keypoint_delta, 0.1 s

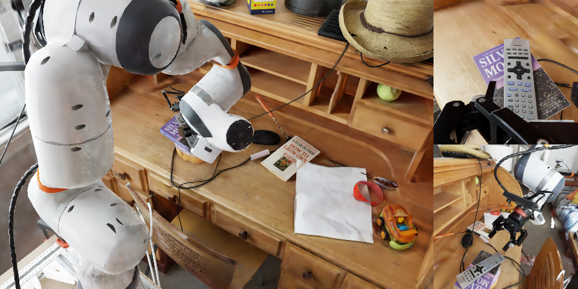R -49 776 908, -31 56 77, 93 -1 38, 79. Camera 935, 0 69 73, 100 -1 0

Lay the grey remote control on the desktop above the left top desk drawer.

R499510508496501496503499502
